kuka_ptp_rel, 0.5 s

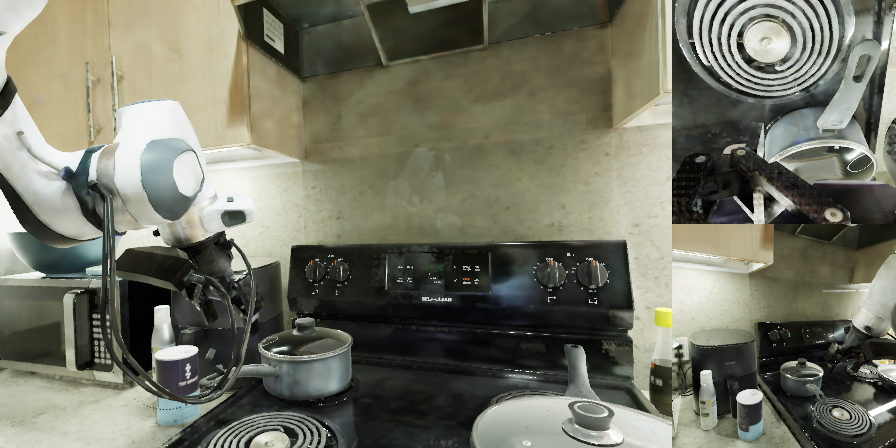R joints -2 -13 15 -147 -8 159 32, 522 112 243, 43 -1 -90, 18 98 8, 88. Camera 13 -284 405, 92 39 -1, 39 -92 -4

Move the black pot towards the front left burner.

PTP_REL {A1 -4.60, A2 10.32, A3 4.98, A4 7.41, A5 -36.65, A6 0.68, A7 35.15}
